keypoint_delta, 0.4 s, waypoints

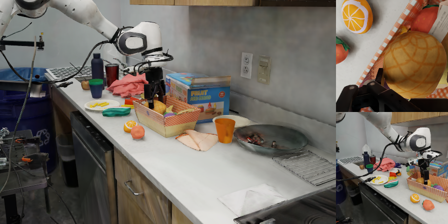R -48 417 1388, 7 99 -12, 41 8 91, 88. Camera 508, 0 30 95, 100 0 0

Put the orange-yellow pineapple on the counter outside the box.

R500500500517503537483497463
